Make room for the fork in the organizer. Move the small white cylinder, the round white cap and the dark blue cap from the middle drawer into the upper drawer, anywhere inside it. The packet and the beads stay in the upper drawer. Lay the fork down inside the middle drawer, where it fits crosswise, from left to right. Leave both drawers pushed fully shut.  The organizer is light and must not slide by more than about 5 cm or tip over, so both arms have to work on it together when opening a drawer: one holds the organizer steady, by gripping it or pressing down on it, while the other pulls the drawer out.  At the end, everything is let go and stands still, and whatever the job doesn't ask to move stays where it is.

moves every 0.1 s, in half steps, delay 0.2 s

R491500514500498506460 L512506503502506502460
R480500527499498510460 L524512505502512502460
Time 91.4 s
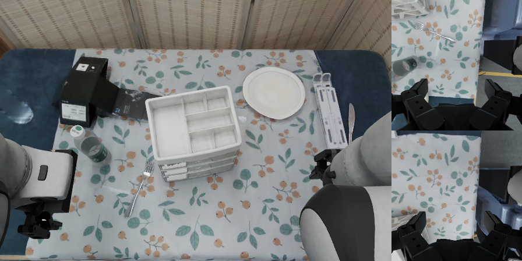C567 R560645274501600496503496400083e565557161 L434644272500600498504498400084e438557155

R456500566498494526460 L559532511506530506460
R432502600496490538461 L591552517509546511461
R414506633493486550470 L621576521513560515470
R407510653491484554478 L637590522513570517479
R404514665491484556487 L641596522513576519488
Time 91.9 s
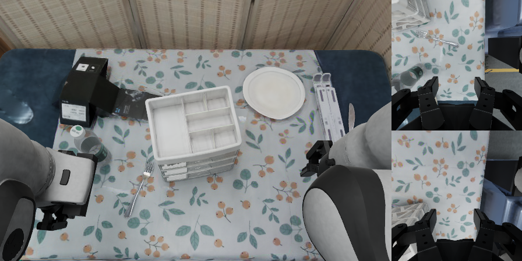C567 R551642286482598497508498400042e566554172 L448649275495600505482504402041e437556158

R404516671491484554500 L639596524513580521500
R404518673493484554500 L637594528515580521500
R402518673493482552500 L635592530513580521500
R400546632494484542500 L636594530513580521500
R398572596492486532500 L640596532513580521500
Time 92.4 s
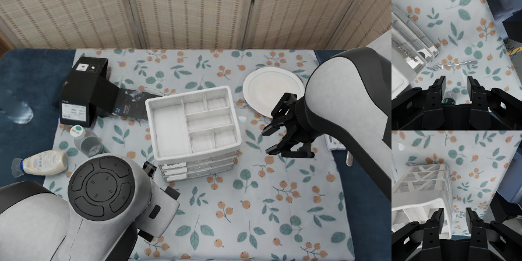C567 R534643310452588493515501401033e566550199 L472662279489597520441510420034e438552168

R415582551493488520500 L640596534511578519500
R430576524495492510500 L642594536509572519500
R451554513498496506500 L616594545507558514500
R465536510 L591596549507546510500
R473526508 L557600557506534508500
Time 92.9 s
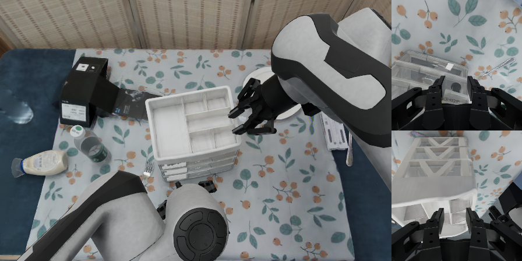C567 R520655320442580486521498402033e560553220 L497677283488593536409504459034e446550189

R477526509 L533604560506524506500
R478530507 L519598555504516504500
R476534505 L513590549504512502500
R480530503 L508564535
R486526501 L507540524
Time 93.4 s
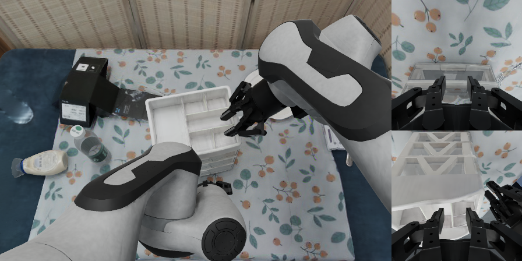C567 R517658320442580486521498402033e559553222 L502692292490589544402500478034e450553213

R490520501 L505520516
R492516502 L503510512
R492514502 L500506508
R492514502 L498508506
R494514500 L498508504
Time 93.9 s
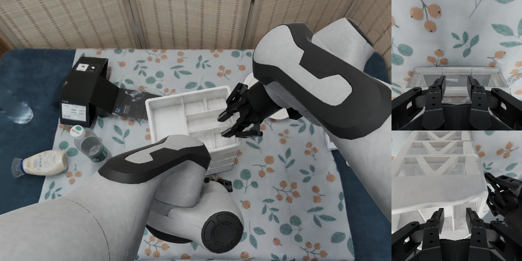C567 R515660321441580487521499402033e558554223 L503696294491589544402500479034e450556221

R496510500 L500508502
R498506500 L502506502
hold
hold
hold
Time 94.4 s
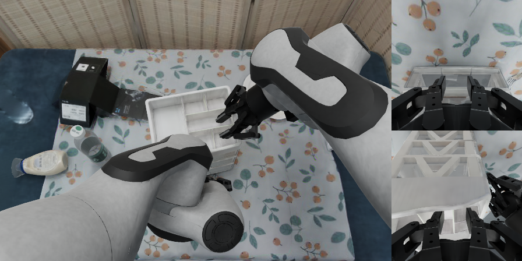C567 R515661321441580487521499402033e558554224 L503697295490589544402500479034e450556222

hold
hold
R500498502 L495506510
R500498506 L493516520500498500500
R500498506500500500466 L492518528
R500498506500500500466 L494520532
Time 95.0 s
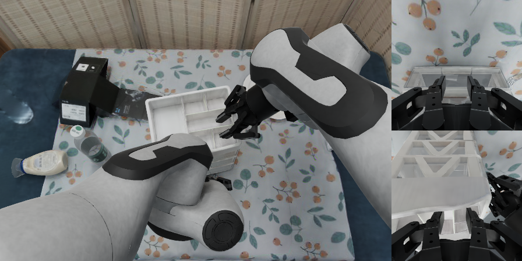C567 R515661321441580487521499402033e558554224 L503697296490589545402500479034e450557224

R500506506500500500469 L496516534
R500514506500500500478 L498512534
R500514504500500500487 L501508524
R500512502 L501504514
R500512502 L502502506
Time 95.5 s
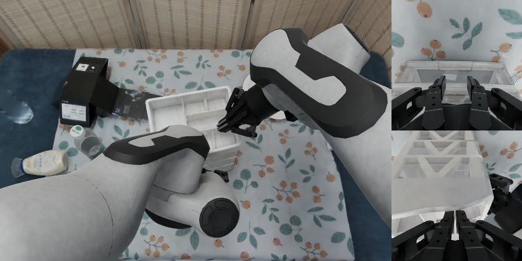C567 R515662321441580488521500402003e558554224 L501700302490589545403500477034e450559228

R500512502 L500500504
R500512502 L500500504
R500512502 L500500504
R500512502 L500500504
R500512502 L500500504
R500512502
R500512502
R500512502
R500512502
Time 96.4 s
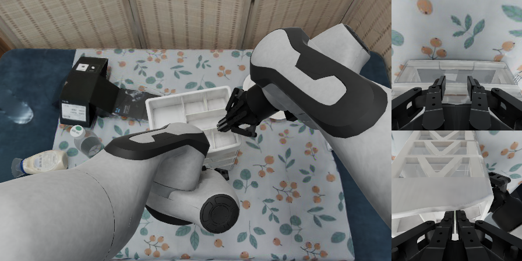C567 R515662321441580488521500402003e558554224 L501700302490589544403500478034e450560229

R500512500 L500498502500500500527
R500512500 L500498502500500500527
R500512500 L503498488500500500525
R500512500 L510498473500500500516
R502512498 L513496457500500500508
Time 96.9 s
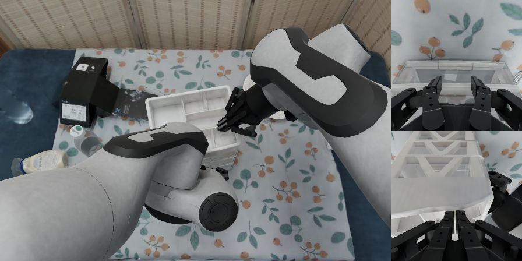C567 R514662321440579488520501402003e558554224 L501701303490589544402499478053e449560229

R502512498 L515494441500500498507
R502512498 L523494409498500498507
R502512498 L529494379498500498507
R502512498 L531492374498500498507
R502512498 L531490380498498498507
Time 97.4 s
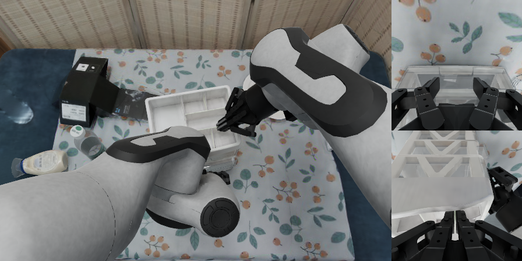C567 R514662321440579488520501402003e558554224 L502701297490590543402499478054e450559228

R502512498 L526488397498498498506
R502512498 L521486415500496498505
R502512498 L507484440502494498500
R502512498 L492488457502492500500
R502512498 L484490469502492500500
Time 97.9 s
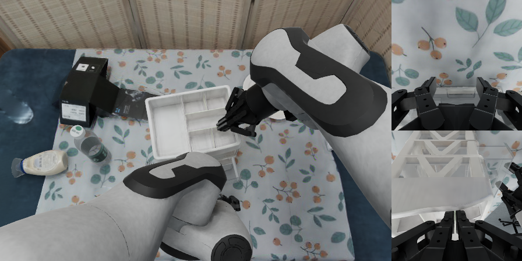C567 R514662322440579488520501402003e558554224 L509701282492591542402500482061e452557222

R502512498 L482492473502492500500
R502512498 L484492473502492500486
R502512498 L484492473502492500486
R502512498 L485492475502492500489
R502512498 L491492483
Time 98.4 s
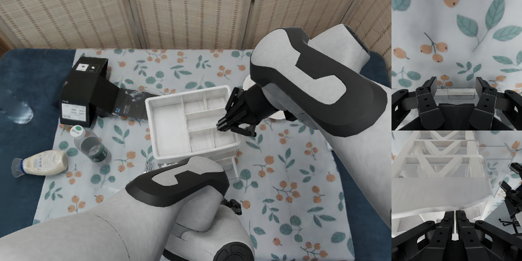C567 R514662322440579488520501402003e558554224 L508701281491590542402500480049e452556220

R502512498 L494492492
R502512498 L498496500
R502512498
R502512498 L500504504
R502512498 L502506502
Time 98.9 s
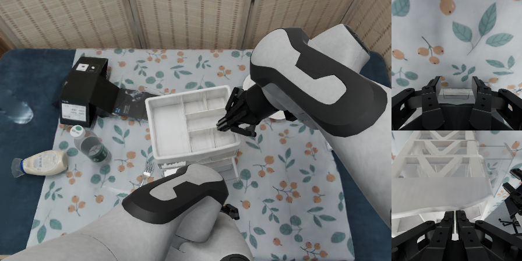C567 R514662322440579488520501402003e558554224 L507699278490590543403500477047e452555216

R502512498 L504506500
R502512498 L504506500
R502512498 L504506500
R502512498 L504506500
R502512498 L504506500
R502512498 L504506500
R502512498 L504504502
R502512498 L504502504
R502512498 L504500504
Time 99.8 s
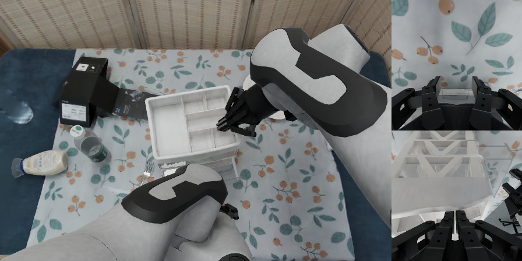C567 R514662322440579488520501402003e558554224 L506700278490590542403500477047e452555216

R502512498 L504500506
R502512498 L502500504
R502512498
R502512498
R502512498
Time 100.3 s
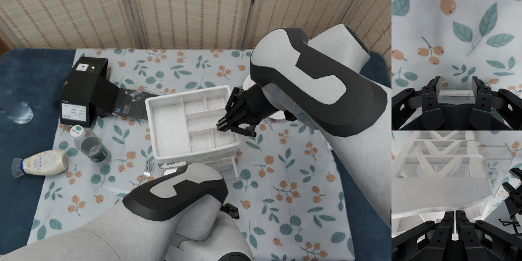C567 R514662322440579488520501402003e558554224 L507700278490590542403500477047e453555217

R502512498
R502512498 L500480500486498497487
R502512498 L500460498472496492487
R502512498 L502446498469496490489
R502512498 L498440504477498489500
R502512498 L494428502479498487500
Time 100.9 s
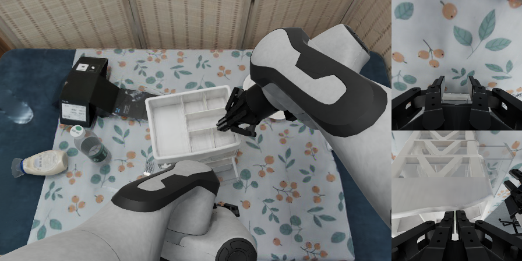C567 R514662322440579488520501402003e558554224 L508699277490595530404498473034e452554215

R502512498 L490408501479498485500
R502512498 L488386501479496483500
R502512498 L476382531489500485500e485478385
R502512498 L475382557497506486500
R502512498 L475416587509514490500
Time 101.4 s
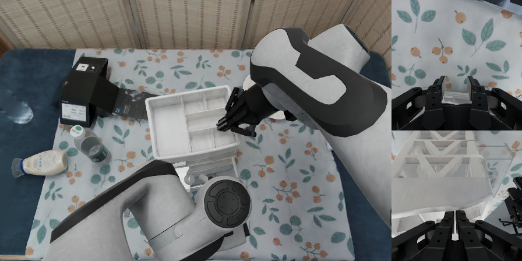C567 R514662322440579488520501402003e558554224 L509686280500599513405504469034e451551206

R502512498 L474456603514520495500
R502512498 L479506583512516497500
R502512498 L486540563510514499500
R502512498 L494566538506510498500
R502512498 L501576522504506498500
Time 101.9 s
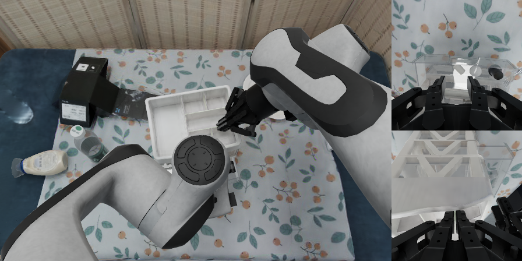C567 R514662322440579488520501402003e558554224 L504676295505598519403509477034e449551203

R502512498 L508564500498500500500
R502512498 L513548483494498500500
R502512498 L518524461488498501500
R502512498 L523506445486498503500
R502512498 L529496422478496507500
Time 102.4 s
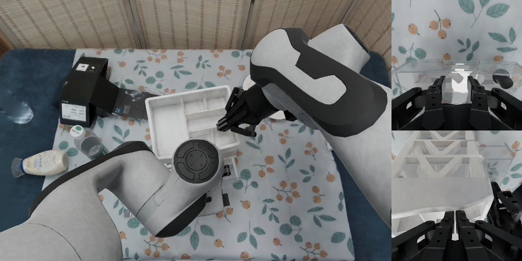C567 R514662322440579488520501402003e558554224 L504689294504599515402507480034e449553213

R502512498 L530492406473498508500
R502512498 L525486413480500507500
R502512498 L518484429488500505500
R502512498 L509482444494500504500
R502512498 L503484452
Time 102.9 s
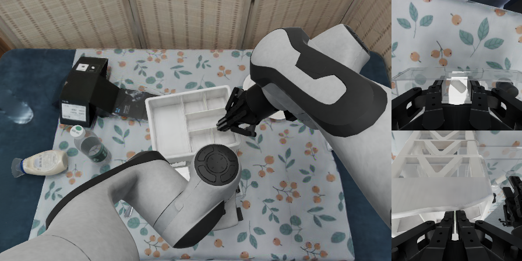C567 R514662322440579488520501402003e558554224 L510690280501600500402501478034e451553212

R502512498 L496486466
R502512498 L489488475
R502512498 L489488477
R502512498 L489490477
R502512498 L484482497
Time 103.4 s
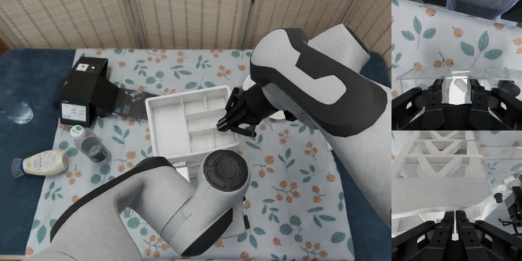C567 R514662322440579488520501402003e558554224 L511690277500600498403500478034e451552209

R502512498 L479474519504500502500
R502512498 L471444522514492507500
R502512498 L463416524523486511500
R502512498 L462422536539486518500
R502512498 L459438546553488523500
R502512498 L459476554561496522500
R502512498 L462510560561504516500
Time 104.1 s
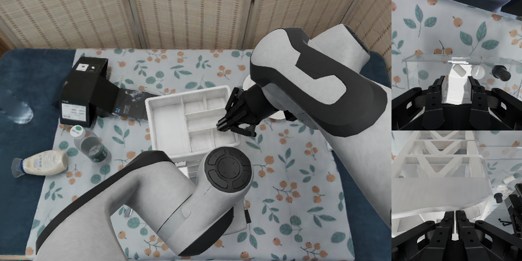C567 R514662322440579488520501402003e558554224 L509680283494599512404497473034e450551205

R502512498 L467530554550508505500
R502512498 L473540549538510498500
R502512498 L486534529522508495500
R502512498 L495524510508504492500
R502512498 L504510500504500494500
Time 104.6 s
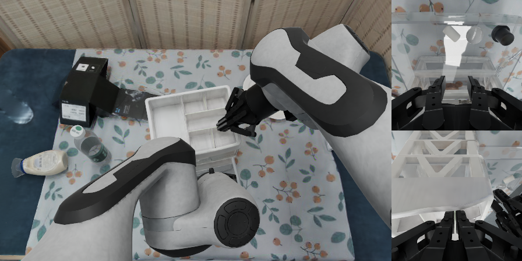C567 R514662322440579488520501402003e558554224 L502683295487590543403497477034e450551206

R502512498 L508500500504500494500
R502512498 L506496502504500496500
R502512498 L506496500
R502512498 L504496500
R502512498
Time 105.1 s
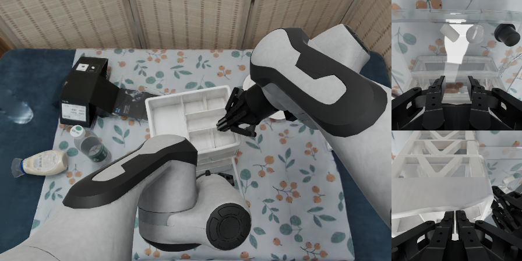C567 R514662322440579488520501402003e558554224 L503685295489589543403499478034e449552209

R502512498
R502512498
R502512498
R502512498
R502512498
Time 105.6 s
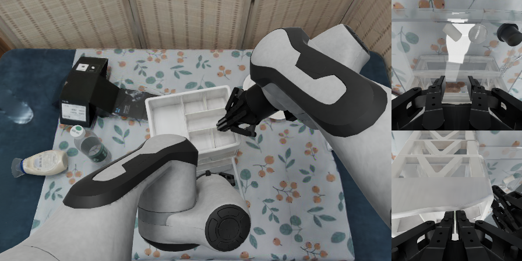C567 R514662322440579488520501402003e558554224 L503684295490589544403500478034e449552209

R502512498 L493500512
R502512498 L489502525
R502512498 L488502537500502500500
R502512498 L490504541
R502512498 L493508544
R502512498 L496514542
R502512498 L498514530
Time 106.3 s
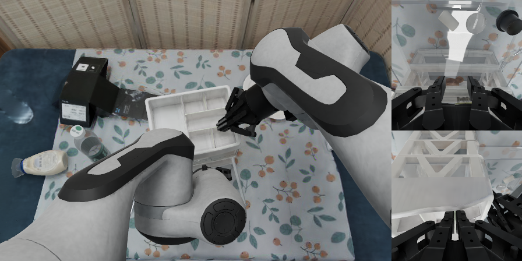C567 R514662322440579488520501402003e558554224 L501683300489588546403500477034e448552211

R502512498 L501514520
R502512498 L501512514
R502512498 L501508512
R502512498 L501508512
R502512498 L501506510
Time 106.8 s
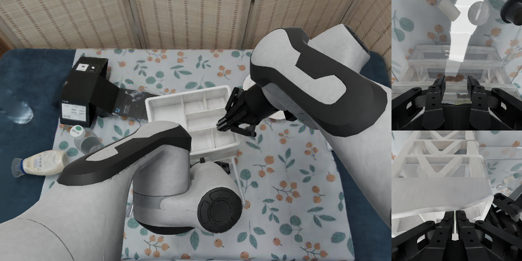C567 R514662322440579488520501402003e558554224 L500684302490589545403500477034e448553214

R502512498 L501504510
R502512498 L502502508
R502512496 L502500506
R502512496 L502498504
R502512496 L502496504
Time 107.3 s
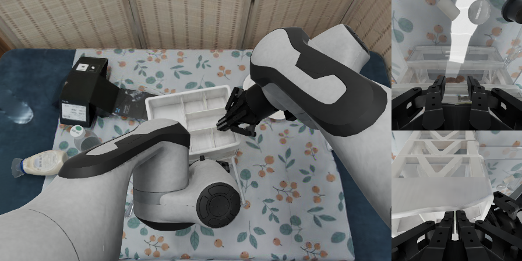C567 R514662322440579488520501402003e558554224 L500685303490589544402500478034e447554216

R502512496 L502496502
R502512496 L502496502
R502512496 L502496502502500500527
R502512496 L502496502502500500527
R502512496 L503498488502500500524
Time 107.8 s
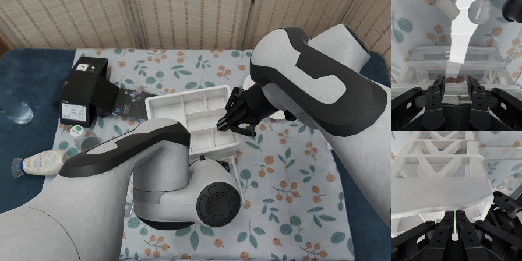C567 R514662322440579488520501402003e558554224 L500686303490589544402500479037e447554216

R502512496 L504500472502500500516
R502512494 L505500454502498500508
R502512494 L510500434502498500508
R502512494 L513500413502498500508
R502512494 L518500397500498500508
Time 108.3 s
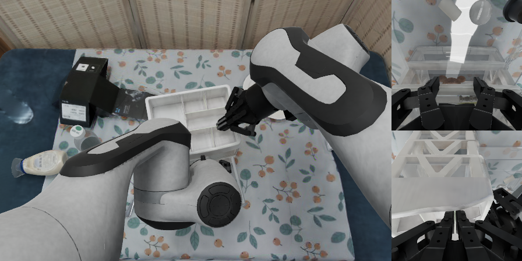C567 R514662322440579489520501402003e558554224 L501686302490589544402500479053e448553215

R502512494 L518500397500498500508
R502512494 L516500403500498498508
R502512494 L512500425500498498507
R502512494 L507498442500498498507
R502512494 L504498458500498498507
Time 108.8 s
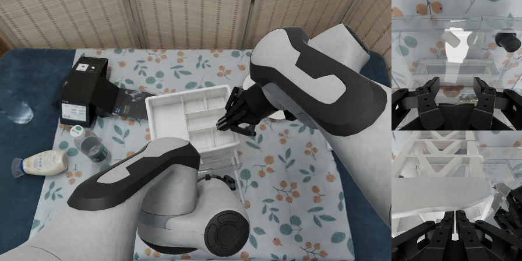C567 R514662322440579489520501402003e558554224 L503686291489589544402499479054e449552209

R502512494 L504498466500500498507
R502512494 L502498468500500498493
R502512494 L502498468500500498493
R502512494 L502498470500498498493
R502512494 L497500478
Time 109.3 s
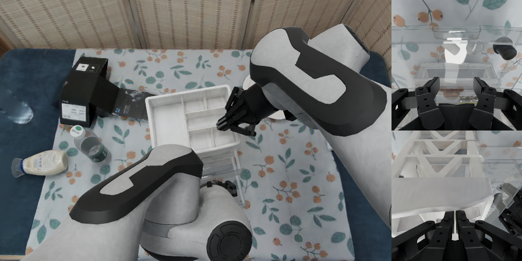C567 R514662322440579489520501402003e558554224 L504686289490589544402499479049e450551206

R502512494 L487502489
R502512494 L484504497
R502512494 L500500500500500500500
R502512494 L500500500
R502512494
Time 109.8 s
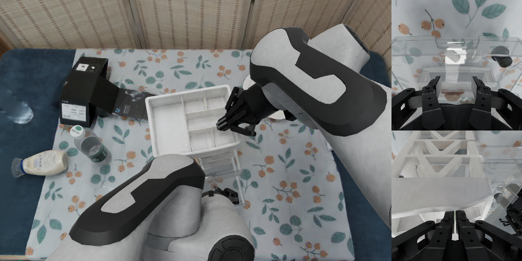C567 R514662322440579489520501402003e558554224 L505685285490589545402500479047e450551203

R502512494
R502512494
R502512494
R502512494
R502512494 L506506498484500497494
R502512494 L510510495470500494494
R502512494 L512514493458502492495
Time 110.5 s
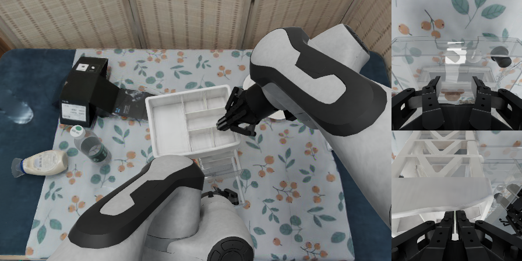C567 R514662322440579489520501402003e558554224 L505685285491589544402500479045e450551202

R502512494 L514516493454504491500
R502512494 L518518495452506491500
R502512494 L520520493450506491500
R502512494 L522520495462506496500
R502512494 L522518499474508498500
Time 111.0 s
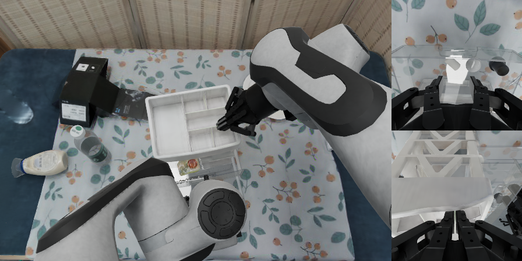C567 R514662322440579489520501402003e558554224 L505686283496598520403501476040e450551203

R502512494 L520516499484506499500
R502512494 L516514499488506499500
R502512494 L512512499490506501500
R502512494 L512510501492506502500
R502512494 L512510501492504502500
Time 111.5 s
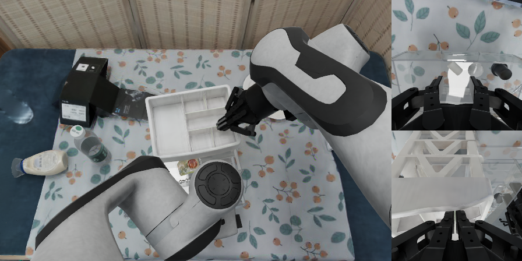C567 R514662322440579489520501402003e558554224 L507687283498599512403501477040e450552207

R502512494 L508508502
R502512494 L504506502
R502512494
R502512494
R502512494 L498496500
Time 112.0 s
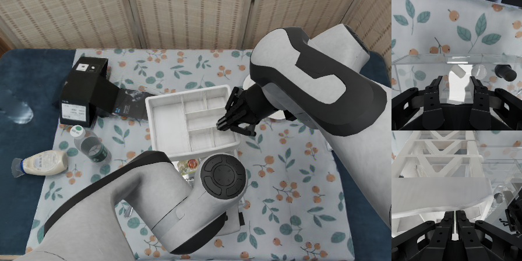C567 R514662322440579489520501402003e558554224 L508688283498600508402499479040e450552210

R502512494 L498496500
R502512494 L498496500
R502512494 L496496500
R502512494 L496496500
R502512494 L496496500
R502512494 L496496500
R502512494 L496496500
R502512494 L496496500
R502512494 L496498498
R502512494 L496498498
R502512494 L496500498
R502512494 L498502496
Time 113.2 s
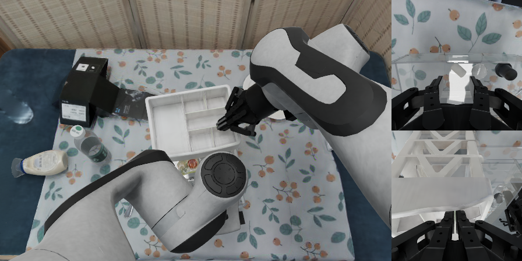C567 R514662322440579489520501402003e558554224 L508688283498600508402499479040e450552210

R502512494 L498502496
R502512494 L498502496
R502512494 L498518492
R502512494 L501532486
R502512494 L503540488
R502512494 L509544490
R502512494 L512546497500498494500
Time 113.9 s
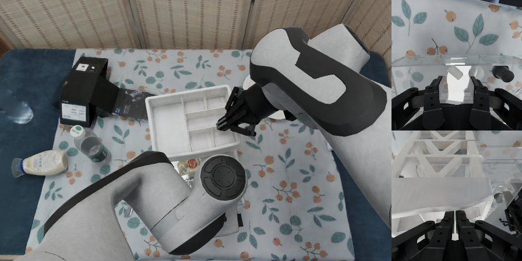C567 R514662322440579489520501402003e558554224 L507690281495600508402497480040e450553211

R502512494 L514544503500496494500
R502512494 L514536505500496494500
R502512494 L514526505500496494500
R502512494 L516518505500496494500
R502512494 L516514507500496494500
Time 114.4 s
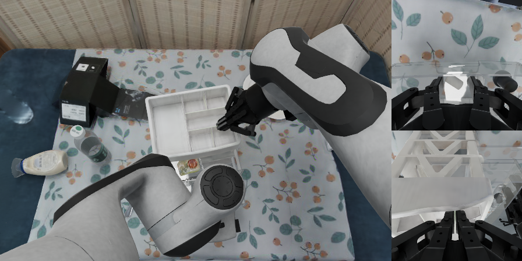C567 R514662322440579489520501402003e558554224 L506695280496600508402497480040e450553214

R502512494 L516512505500498494460
R502512494 L516512503500498494460
R502512494 L514512503500498496462
R502512494 L510510501500498498471
R502512494 L510492499500498496472
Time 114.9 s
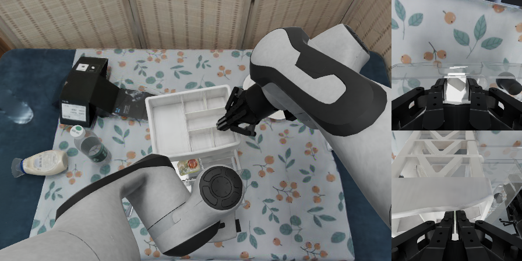C567 R514662322440579489520501402003e558554224 L507695280497600509402499480028e450554214

R502512494 L512472499500500494472
R502512494 L514426495502500492490
R502512494 L514380495507502490490
R502512494 L508340494510504493490
R502512494 L499318490512506495490
